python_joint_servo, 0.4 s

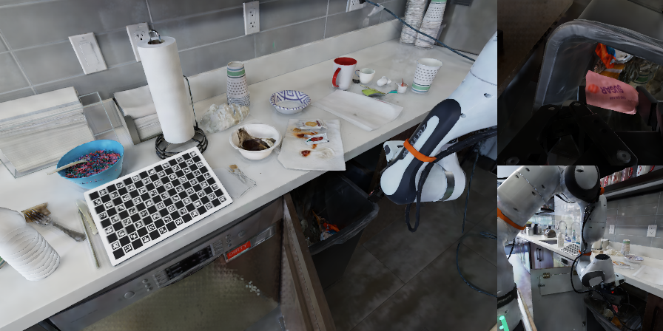R joints -25 43 7 -136 7 199 -44, 514 -168 -179, 33 -9 -94, -25 95 -18, 53. Camera 167 508 525, 66 -37 -65, -52 -85 -5
arm.servo_j([-0.432, 0.747, 0.127, -2.369, 0.122, 3.476, -0.775])
arm.gripper.move(0.053)

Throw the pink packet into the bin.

arm.servo_j([-0.472, 0.968, 0.214, -2.228, 0.145, 3.613, -0.655])
arm.gripper.move(0.013)
